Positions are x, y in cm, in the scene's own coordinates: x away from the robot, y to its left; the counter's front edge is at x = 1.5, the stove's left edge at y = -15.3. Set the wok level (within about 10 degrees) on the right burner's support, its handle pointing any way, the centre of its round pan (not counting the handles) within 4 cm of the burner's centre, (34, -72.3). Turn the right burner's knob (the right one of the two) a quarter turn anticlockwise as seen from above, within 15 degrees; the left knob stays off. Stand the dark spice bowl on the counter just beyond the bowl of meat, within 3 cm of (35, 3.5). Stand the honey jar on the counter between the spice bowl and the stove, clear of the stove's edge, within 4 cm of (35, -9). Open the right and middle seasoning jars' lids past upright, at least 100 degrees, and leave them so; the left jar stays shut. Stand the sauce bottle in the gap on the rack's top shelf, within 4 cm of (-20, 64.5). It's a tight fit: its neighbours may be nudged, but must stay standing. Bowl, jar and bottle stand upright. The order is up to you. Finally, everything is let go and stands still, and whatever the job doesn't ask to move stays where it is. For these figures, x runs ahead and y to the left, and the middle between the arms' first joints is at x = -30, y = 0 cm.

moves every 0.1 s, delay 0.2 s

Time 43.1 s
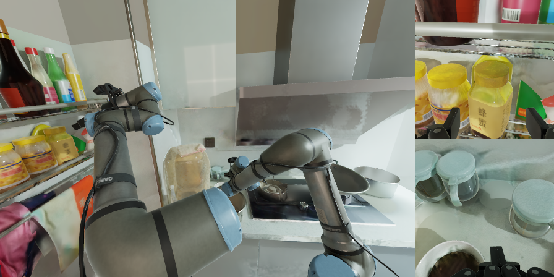C518 R535658504488570571599505513001 L375526394406534494493500600071

R500501502502499498500
R500503499
R500502499
hold
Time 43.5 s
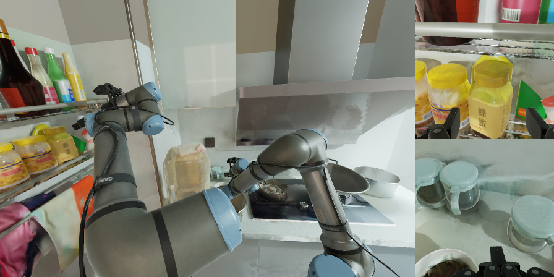C518 R535658505488567573599500515001 L375526394406534494493500600071

hold
R504501503501495501500
R507500506501489501500
R514501511501481501500
R516500514501477501500
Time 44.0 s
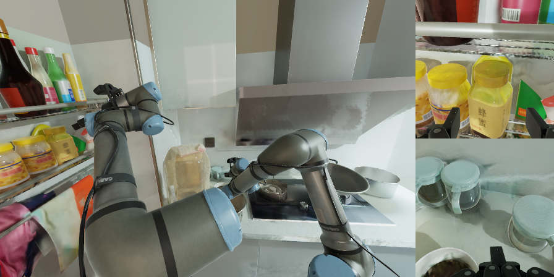C518 R536658506484566573598501521001 L375526394406534494493500600071

R520499517502474501500
R520499517502474502500
R520500517502473502500
R520500516501473502500
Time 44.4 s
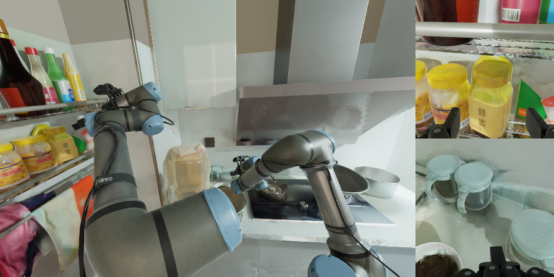C518 R542657511461564566587501550001 L375526394406534494493500600071

R521500516501473501500
R521499516501473501500
R521500516502473502500
R521500516502473502500
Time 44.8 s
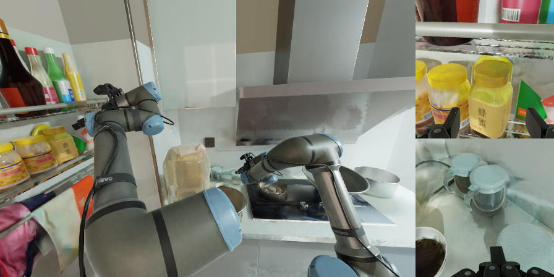C518 R549657517440562550565502576001 L375526394406534494493500600071

R522502517502474502500
R523504518502474502500
R525514523501477502500
R528524527501480501500
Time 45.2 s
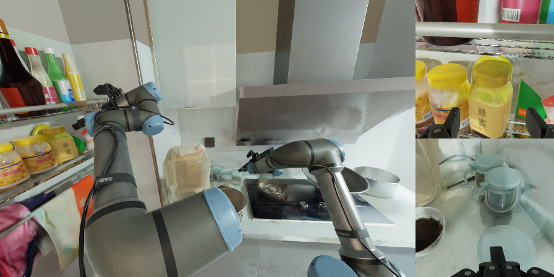C518 R556657523425560528536501593001 L375526394406534494493500600071

R526530528501486500500
R524529525501490501500
R513518515500495501500
R507509506
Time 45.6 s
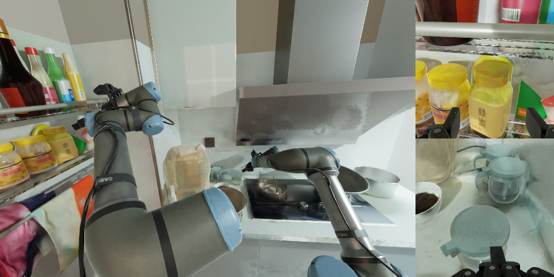C518 R565665533420559513516500599001 L375526394406534494493500600071

R501502500
hold
hold
hold
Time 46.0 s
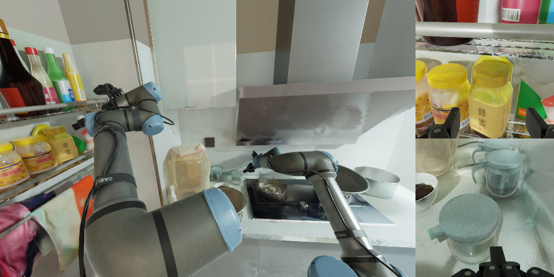C518 R567668534419558511514501599001 L375526394406534494493500600071

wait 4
R493507498
R486514497500501499500
R483514497
R486508498
R492502499
R494502498
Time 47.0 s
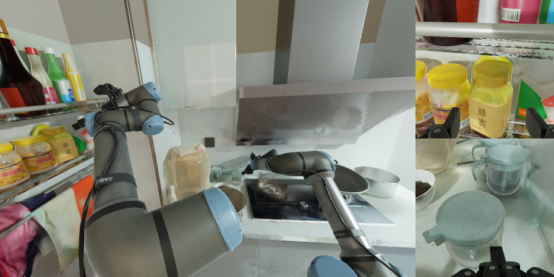C518 R563671534420559512515500599001 L375526394406534494493500600071

R497499499
R498497499
R498493500
R498490500
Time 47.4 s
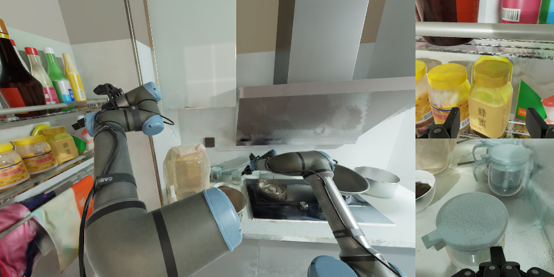C518 R561672533420559512515501599001 L375526394406534494493500600071

R496485500501499502500
R494482500501498503500
R494479498501496505500
R497479496501496505500
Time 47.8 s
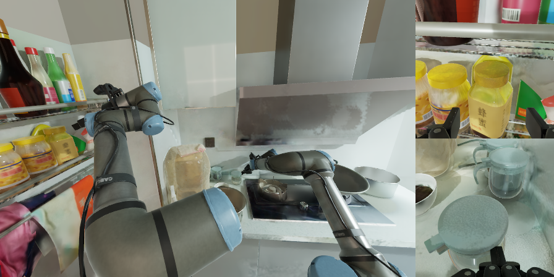C518 R560669533419557511514501599001 L375526394406534494493500600071

R500479492501496505500
R503479489501497505500
R505482484501498503500
R507486481501499503500
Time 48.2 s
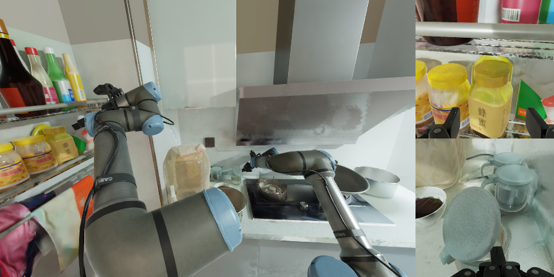C518 R560663531415552507509501600001 L375526394406534494493500600071

R508492479
R509494479
R510499479
R511502479
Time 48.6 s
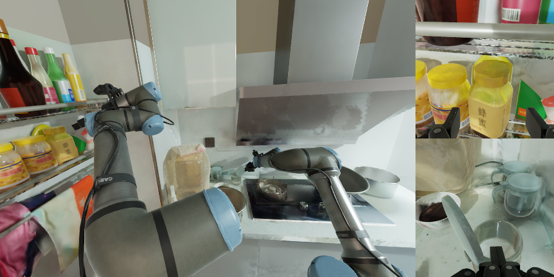C518 R563660524414550507508501600001 L375526394406534494493500600071

R514499486
R517492494
R515487496500506498500
R510485493500512497500
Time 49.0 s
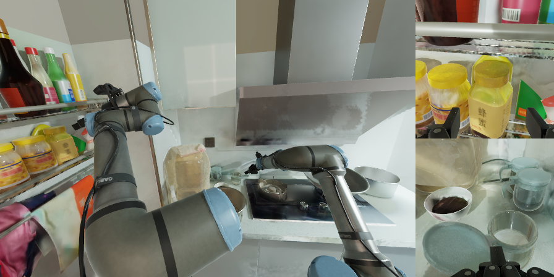C518 R568661518414550507508501600001 L375526394406534494493500600071

R503486488499518496500
R499487487498520496500
R496488484498523495500
R496487483498525495500
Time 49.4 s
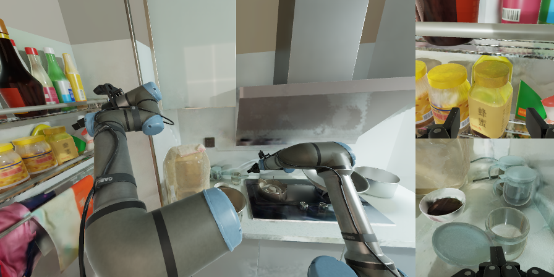C518 R570656515419554522527501596001 L375526394406534494493500600071

R496487483499525495500
R497487484498524495500
R497489487498519496500
R497490489499516497500
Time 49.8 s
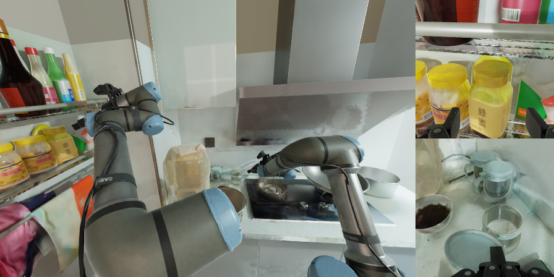C518 R569653509433560544555501583001 L375526394406534494493500600071

R498494494500508499500
R499496497500504499500
R500498500
hold
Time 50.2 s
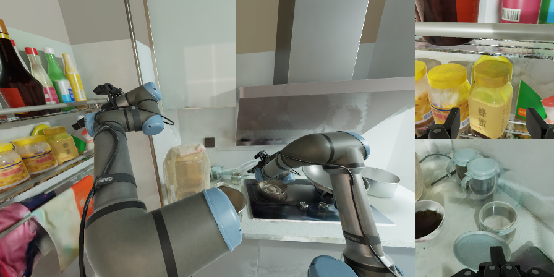C518 R569651507441562552566500575001 L375526394406534494493500600071

R499497500
R499497500
R499498500
hold
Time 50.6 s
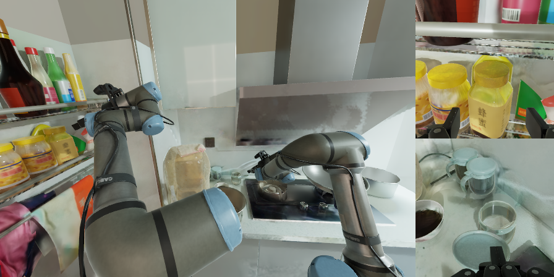C518 R569651507441562552566500575001 L375526394406534494493500600071

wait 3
R491504509501499500500
R481507519501498499500
R468514533501496498500
R461518540501496497500
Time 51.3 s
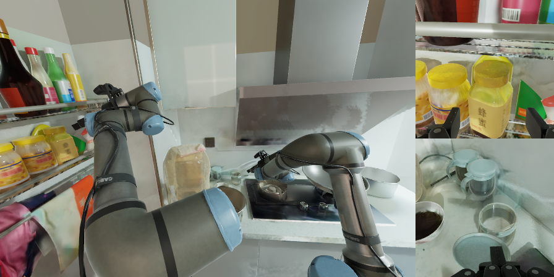C518 R566651509441562552565499576001 L375526394406534494493500600071

R456521545501495496500
R455522546501496496500
R455522546501496496500
R455522546501496497500
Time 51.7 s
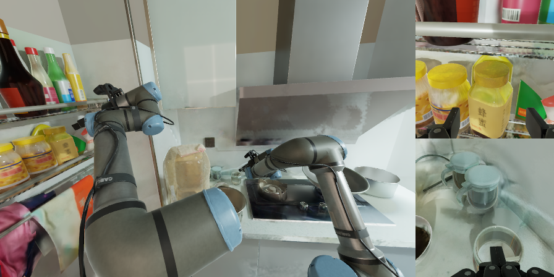C518 R551657525441563550561495579001 L375526394406534494493500600071

R455522545501495497500
R457521545501495496500
R464519537501496497500
R470516531501497497500
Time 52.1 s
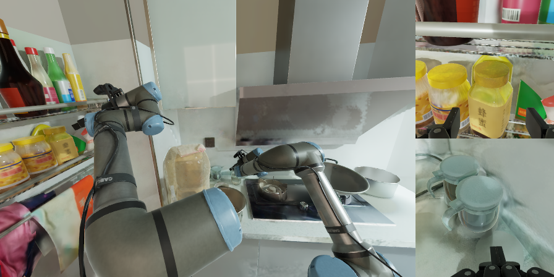C518 R535663541440565548556491582001 L375526394406534494493500600071

R484511516
R493507507
R501504500
R501504500
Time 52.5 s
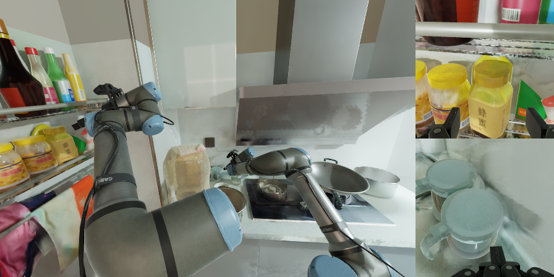C518 R527667549441566547554489584001 L375526394406534494493500600071

R501503500
hold
hold
hold
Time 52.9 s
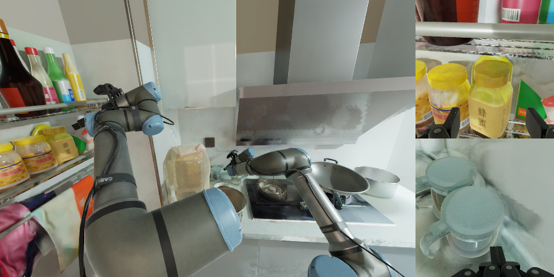C518 R527667549441566547554489584001 L375526394406534494493500600071

hold
R494507502
R488514504
R486513505
R487507504
R492502503
